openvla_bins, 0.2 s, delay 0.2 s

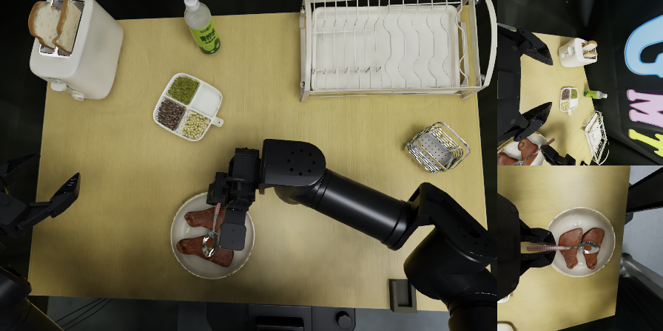R -74 94 796, -28 31 91, -96 -19 -23, 13. L -386 -7 660, 37 -68 63, 91 39 -11, 92. Camera 854, -9 -12 -99

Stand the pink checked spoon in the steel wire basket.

126 127 116 128 128 128 0 128 128 128 128 128 128 255
